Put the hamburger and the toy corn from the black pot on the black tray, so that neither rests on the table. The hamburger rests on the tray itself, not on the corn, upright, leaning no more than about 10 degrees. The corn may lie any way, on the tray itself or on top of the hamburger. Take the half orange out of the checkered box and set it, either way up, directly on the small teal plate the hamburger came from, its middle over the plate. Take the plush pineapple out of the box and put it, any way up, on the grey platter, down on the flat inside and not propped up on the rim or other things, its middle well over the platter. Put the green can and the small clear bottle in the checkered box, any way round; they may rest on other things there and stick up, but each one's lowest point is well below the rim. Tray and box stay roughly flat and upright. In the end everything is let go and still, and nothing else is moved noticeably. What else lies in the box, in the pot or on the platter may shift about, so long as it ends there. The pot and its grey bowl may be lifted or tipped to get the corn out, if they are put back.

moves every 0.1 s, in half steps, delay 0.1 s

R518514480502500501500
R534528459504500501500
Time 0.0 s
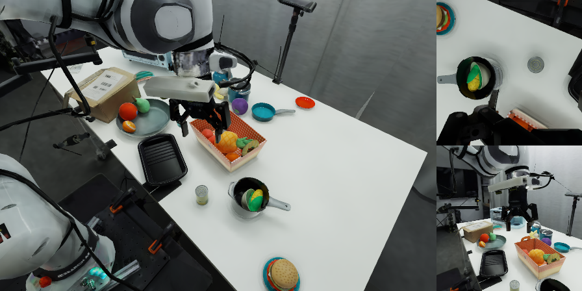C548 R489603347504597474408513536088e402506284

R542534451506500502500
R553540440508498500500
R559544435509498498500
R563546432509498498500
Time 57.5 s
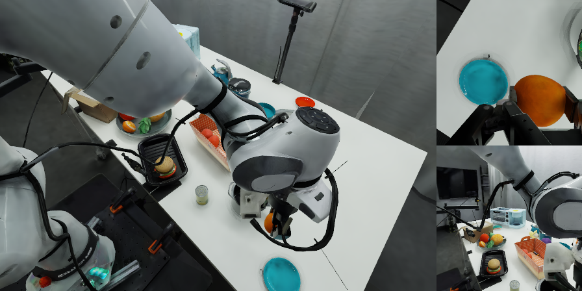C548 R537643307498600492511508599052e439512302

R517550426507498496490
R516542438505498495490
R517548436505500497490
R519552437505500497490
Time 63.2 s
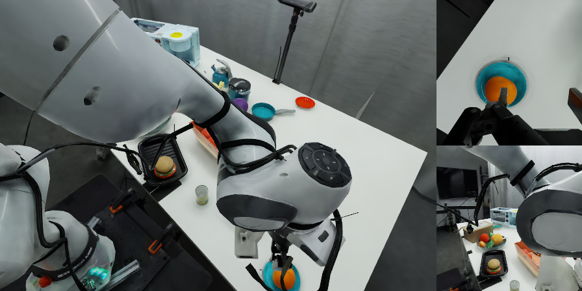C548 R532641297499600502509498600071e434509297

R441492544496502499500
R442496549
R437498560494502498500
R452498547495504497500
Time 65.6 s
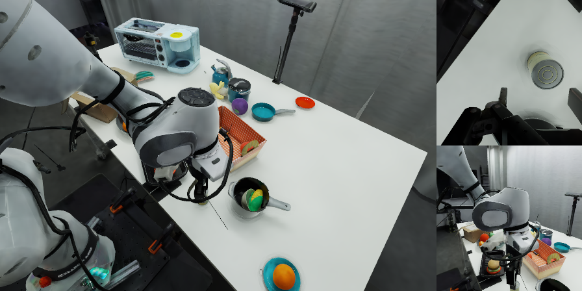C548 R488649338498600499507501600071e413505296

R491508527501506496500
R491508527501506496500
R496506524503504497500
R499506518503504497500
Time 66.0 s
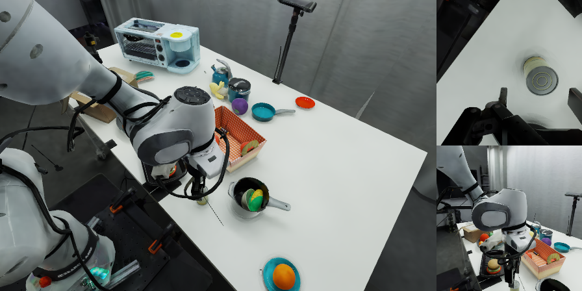C548 R486650340498600499507501600071e413505296

R502504515503506497500
R505504514501506496500
R505504514501506496500
R505504514501506496500
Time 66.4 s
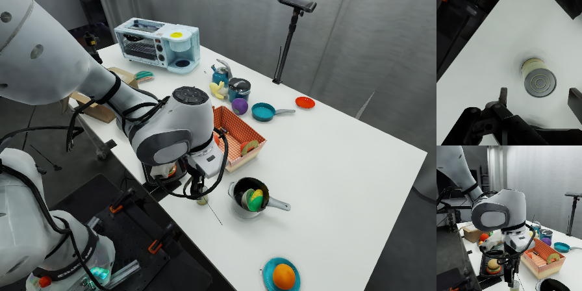C548 R486650340499600499507501600071e413505296

R503504511
R502504507
R503504503
R504504499
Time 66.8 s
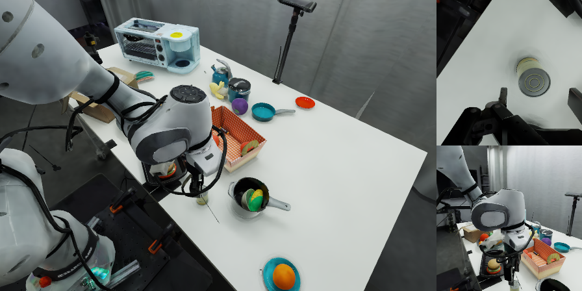C548 R486650342500600500510500600071e413505296

R505504497
R505502497
R505500497
R504498499
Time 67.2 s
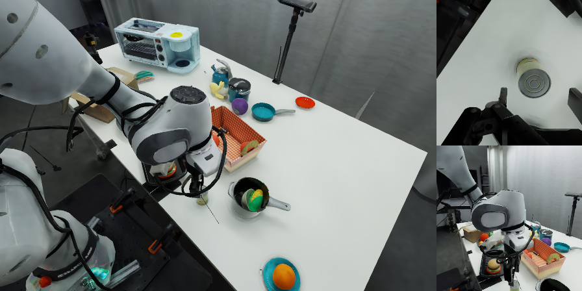C548 R486651342500600500510500600071e413505297

R504498501
hold
hold
hold
hold
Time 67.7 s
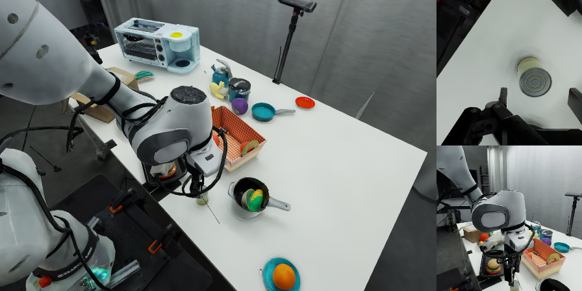C548 R486651342500600500510500600071e414505297

hold
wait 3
R498530501
R495558503
R497572503
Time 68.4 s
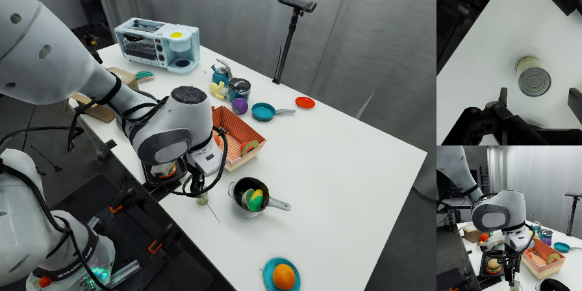C548 R487651342500600500510500600071e415505298

R496578501
R496564499
R498546499
R499524502
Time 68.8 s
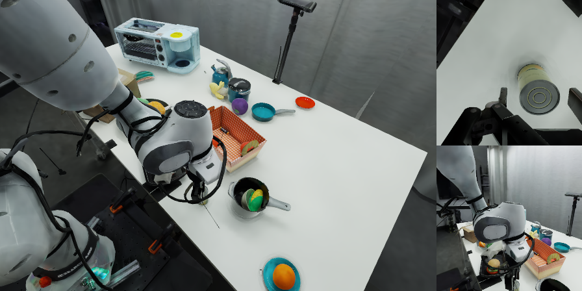C548 R486660342500600499509501600071e423507303

R503510505
R503500505
R503498505
hold
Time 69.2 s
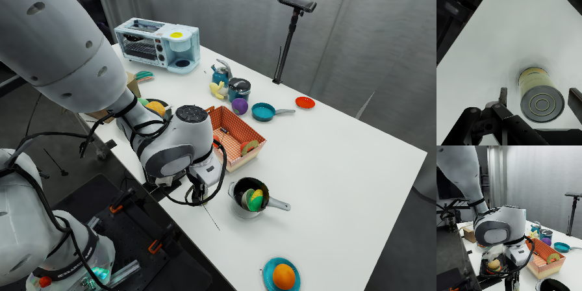C548 R486664342500600499509501600071e426508306

hold
R499498502502500501460
R498500501502500501460
R498500499502500501460
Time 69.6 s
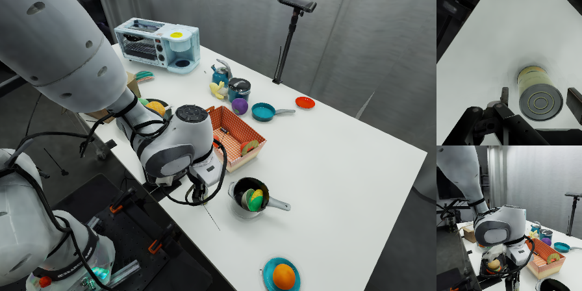C548 R486664342500600499510501600063e426508306

R498500499502498501460
R499500498502498501460
R497500497500498500460
R497500497500498500460
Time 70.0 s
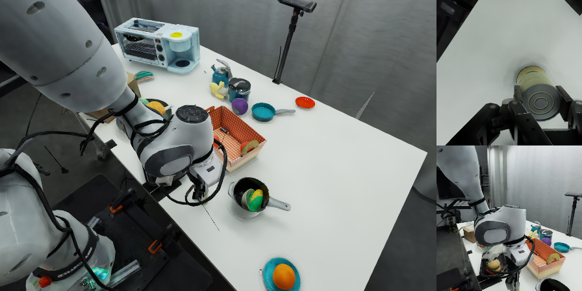C548 R486663343500600500510500599042e426508306

R497500497500498500460
hold
hold
hold
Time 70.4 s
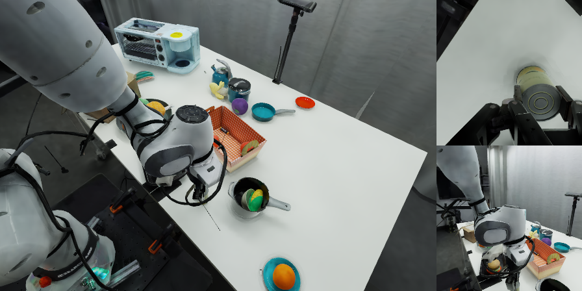C548 R486663343500600500509500600042e426508306

hold
R497478497
R497458497
R497430497
R499404498
R499416498
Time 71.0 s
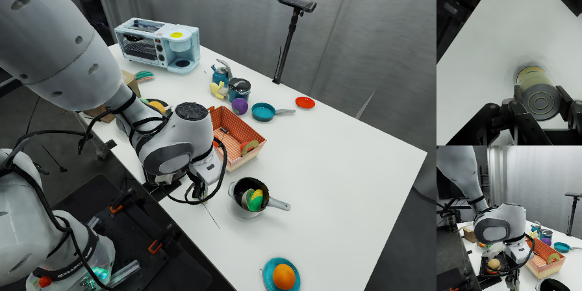C548 R486660343500600500509500600042e423507304

R499438496
R498464493
R496482491
R496492491
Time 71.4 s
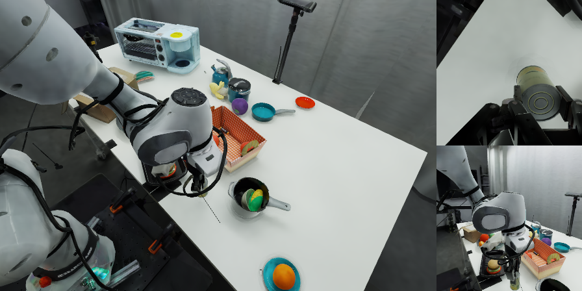C548 R486652344500600502509498600042e415505298

R498492491
R502492492
R503490495
R505492497
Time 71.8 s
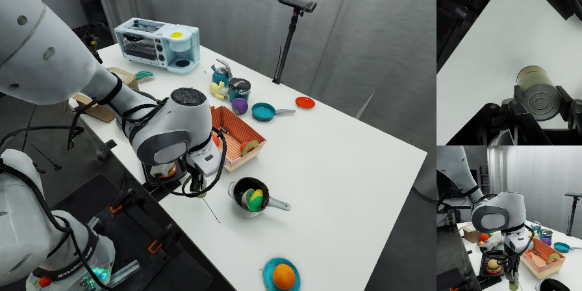C548 R486652343499600501508500600042e415505297

R504494499
R504498501
hold
hold
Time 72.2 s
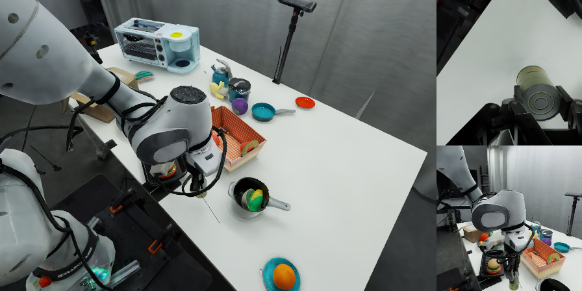C548 R486651342500600500509500600042e414505297

hold
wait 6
R505472514499496502490
R509440527499494502490
R519416563500490500490
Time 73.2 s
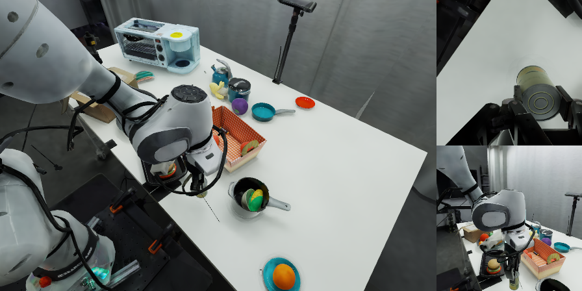C548 R486650343499600500509500600042e413505297

R525402593502488499490
R524414606502486499490
R519436608502488501490
R518456604501490502490
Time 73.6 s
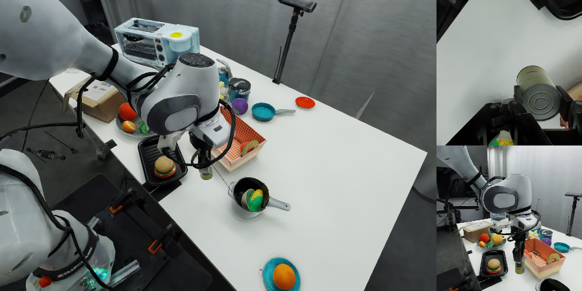C548 R491637354501600499503501600042e411505296

R511478575501494502490
R515490578501496504490
R517496583501494504490
R520494596501494504490
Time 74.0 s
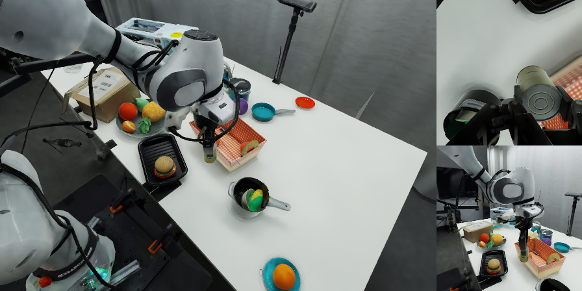C548 R494632365502600499499501600042e414505299

R514496580503494505490
R515500585503494505490
R518504589503494505490
R519504602503494505490
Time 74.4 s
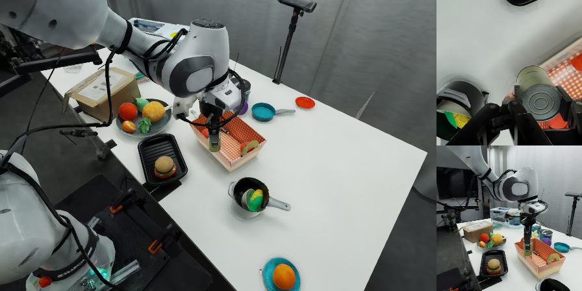C548 R497630375502600499496501600042e419506305

R513506584501496504490
R514514587501494504490
R518520589501494504490
R522522599501492504490
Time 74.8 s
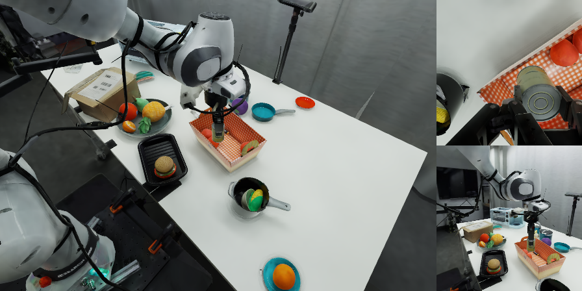C548 R500631386501600499493501600042e425509311

R516520579501494504490
R516532579501494502490
R516542579499494502490
R518550588499492502490
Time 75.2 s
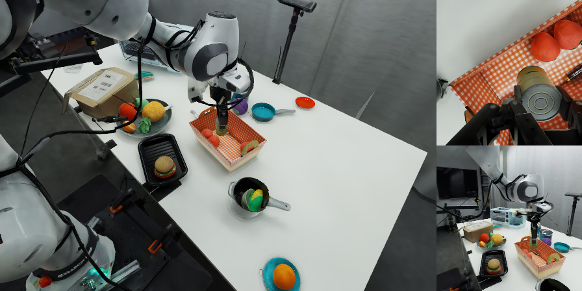C548 R503634396500600500490500600042e432512318

R518568581500490500490
R516584572502490501490
R515590560502490501490
R513572547502492499490
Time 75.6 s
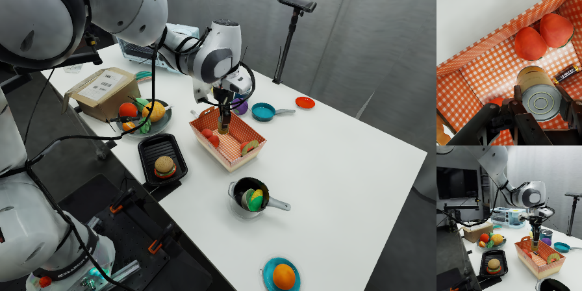C548 R505643405499600499486501599042e438518326

R509562536502494499490
R507550529503496497490
R504544524505496497490
R503538519505496497490
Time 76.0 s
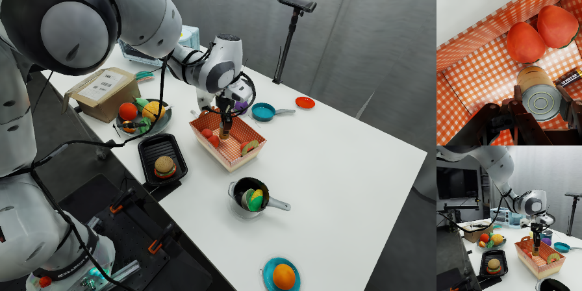C548 R506652408498600498485502599042e443523331

R502534517
R502528517
R502524515
R502522515
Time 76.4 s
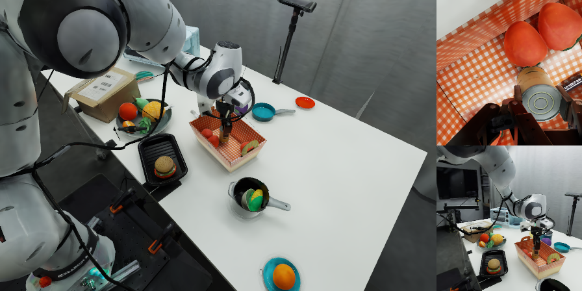C548 R506657408498600498485501599042e445525333

R502522515
R502522515
R502516515
R503510513
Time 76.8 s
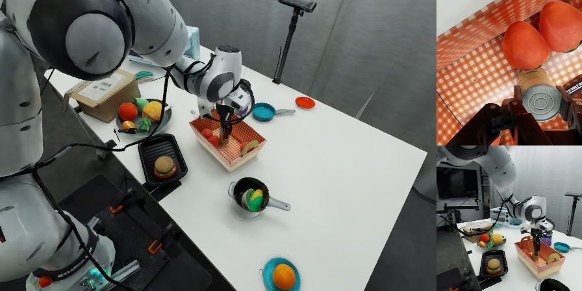C548 R506660409498600499485501599042e446526334

R503506513
R503502513
R503502513
R503502513
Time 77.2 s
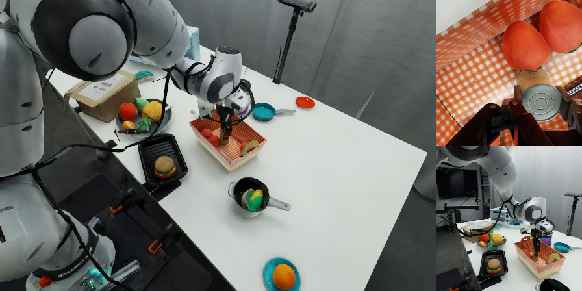C548 R506661409498600499485501599042e446526334

R501504511
R500504506
hold
hold
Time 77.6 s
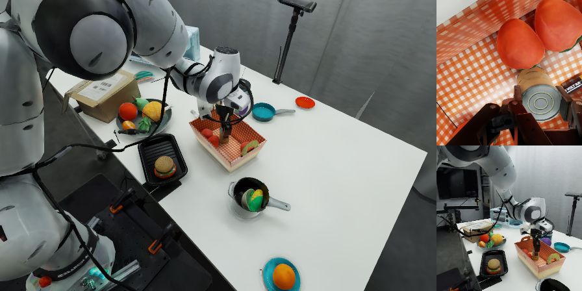C548 R506661410500600500484500599042e446527335

hold
hold
hold
hold
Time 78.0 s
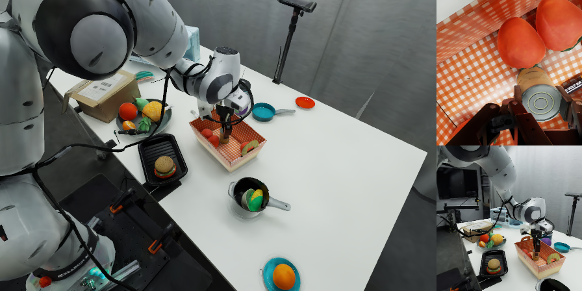C548 R507661410500600500483500599042e446527335

hold
R498498499499500502515
R498498499499500502515
R498498499499500502515
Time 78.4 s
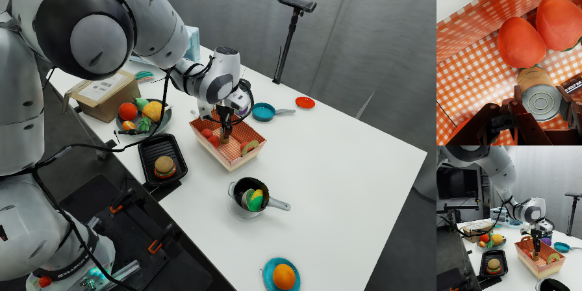C548 R507661410500600500483500599042e446527335

R498498499499500502508
hold
hold
hold
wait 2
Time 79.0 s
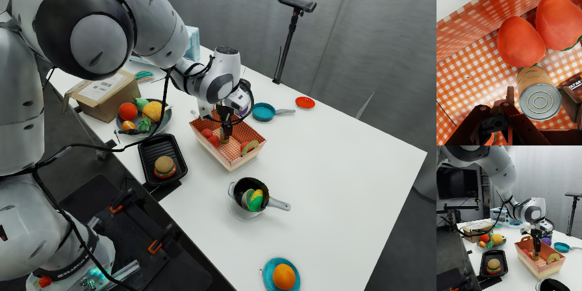C548 R507661410500600500483500598057e446527335

hold
hold
R500462500
R500426500
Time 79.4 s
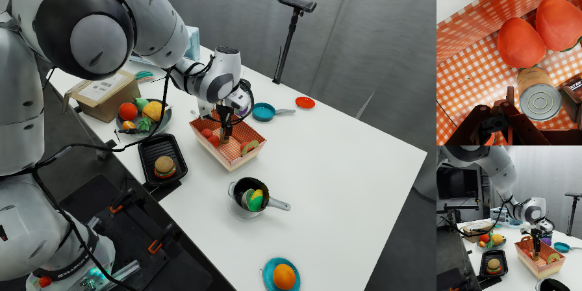C548 R507661410499600500483500599057e445526335

R494384507500516500500
R487354509501532498500
R466350528501546498500
R447358544501554498500
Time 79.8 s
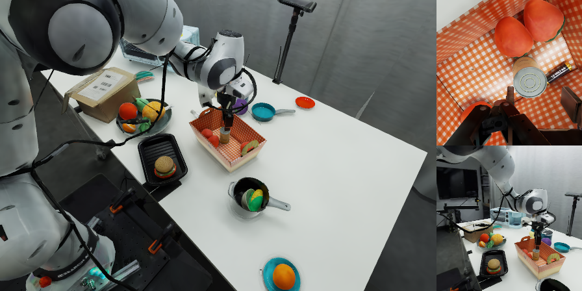C548 R507647412498600500490500600057e442523332

R435396557499552498491
R433430565499548498491
R440458565499544498494
R443484566499544498500
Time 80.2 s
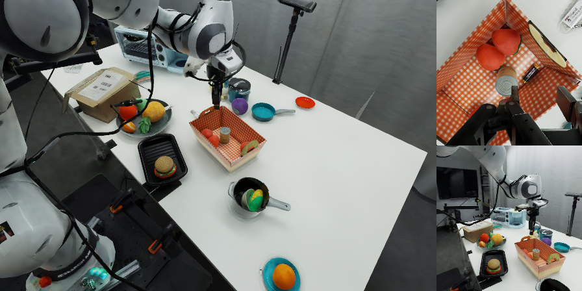C548 R498630421499600501512499599048e435518330

R447500567498544499500
R449510569496544499500
R452528572496544499500
R454542573497544497500
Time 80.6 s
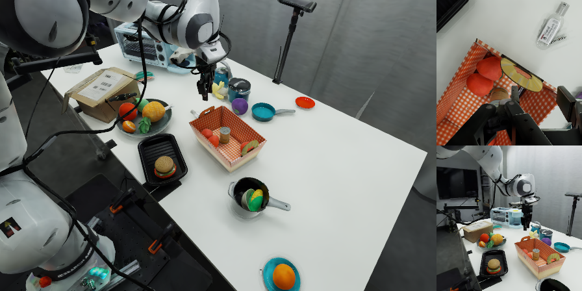C548 R488629431498600501531500595048e433519333

R458552572499542498500
R466566566499542498500
R474574561499542496500
R481578557502542494500
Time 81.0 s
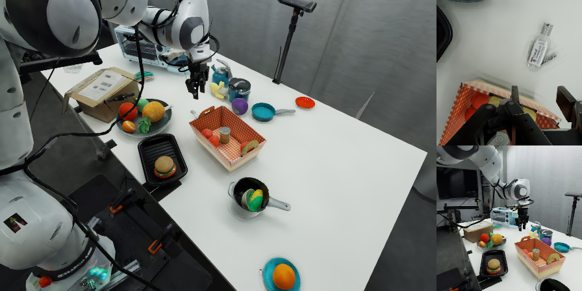C548 R480635440497600499548502588048e433524340

R490562545502532494500
R497556534502528494500
R504548526502526494500
R507544520503524495500
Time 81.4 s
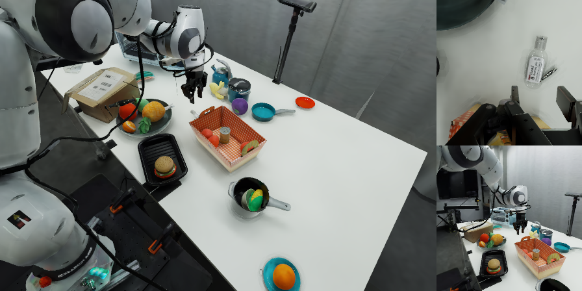C548 R476645444497600498560503580048e433528346

R508540519503522495500
R506536518503520495500
R504530518503518497500
R504526518503516497500
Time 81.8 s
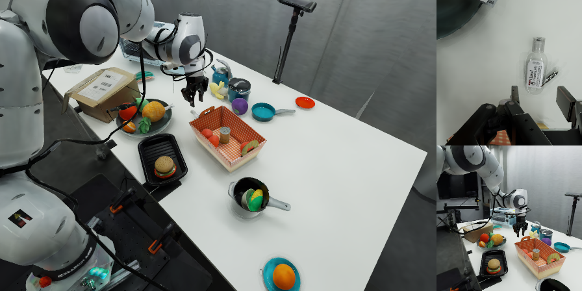C548 R476650445498600498566503575048e433531348

R504524518503514497500
R504524516503514495500
R504524516503514495500
R505520514503512495500
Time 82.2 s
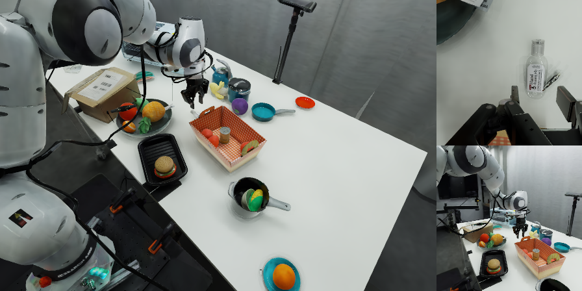C548 R476653446497600498569503572048e434532350

R505514514503508495500
R505508512503508495500
R505506512503506495500
R505504512503506495500
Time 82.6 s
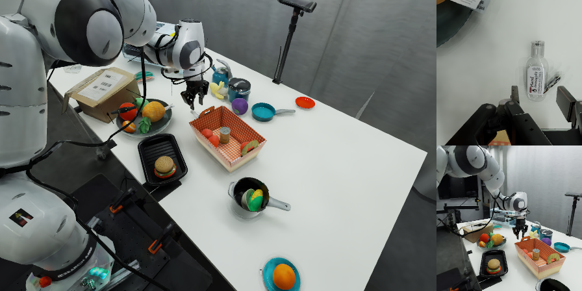C548 R476655446498600498570503571048e434533351

R505504512503506497500
R504504509503506497500
R503504505
R503504503
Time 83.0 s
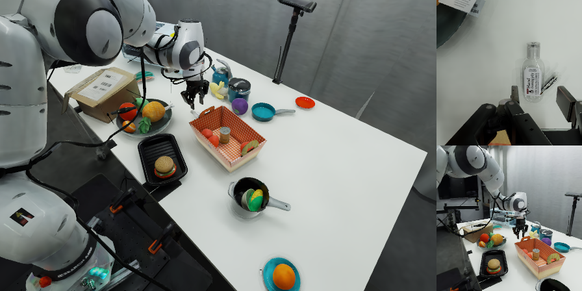C548 R476655447499600500572501570048e433533351

hold
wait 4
R492506506500492500500
R486514515500486500500
R488530515500486500500
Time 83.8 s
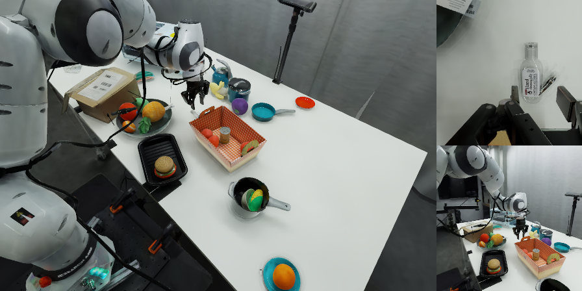C548 R476655448500600500572500569048e433534352

R490542514500488500500
R496562509500492500500
R500574506500492500500
R503574505500492500500
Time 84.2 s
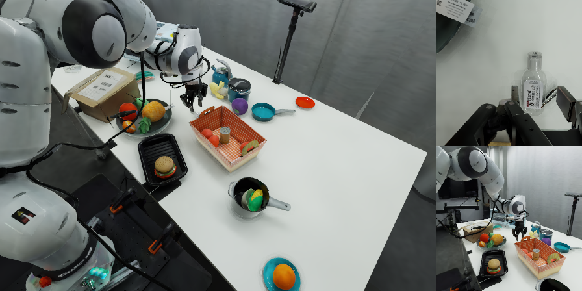C548 R474661449500600500570500571048e433537354

R503568505500492500500
R503550505500494500500
R503534505500494500500
R503516505500494500500
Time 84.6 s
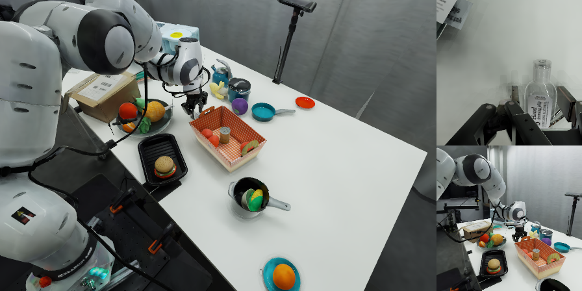C548 R474671449500600500570500571048e435542357

R503504505500494500500
R503500505500494500500
R503498503500494500500
R502500501500494500500
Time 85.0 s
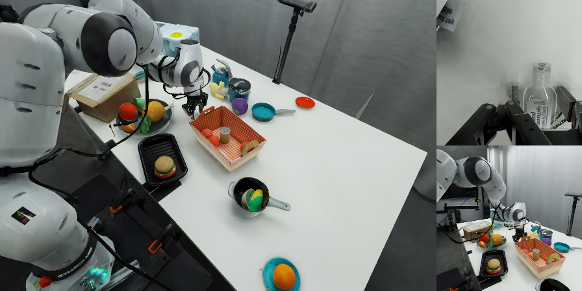C548 R474673450500600500570500571048e435543358

R502500501500494500500
R501502498500494500460
R501502498500496500460
R500500500500498500460
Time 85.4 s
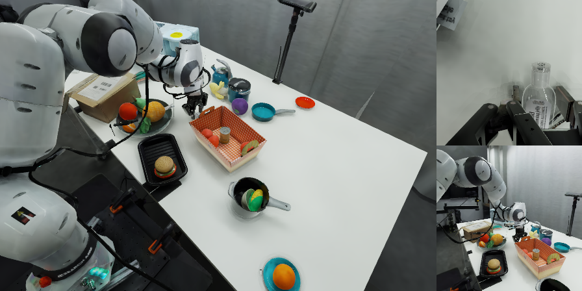C548 R474672450500600500569500573040e435543358

R501498498500498500466
R499496496500498500469
R499496496500500500469
R499496498500500500469
